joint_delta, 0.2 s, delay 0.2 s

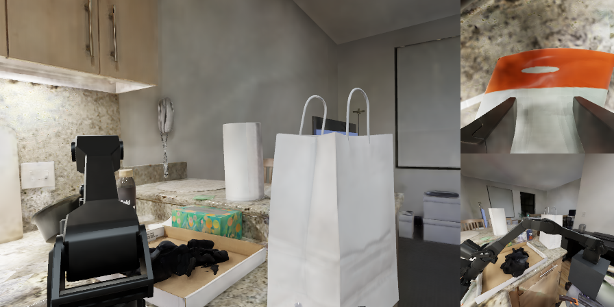R joints 61 159 122 -8 -4 -4, 312 588 45, 28 65 -71, 92 -40 -1, 35. Camera -152 -265 326, 81 59 -3, 59 -81 -2

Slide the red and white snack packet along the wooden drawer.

R519486464518498498501
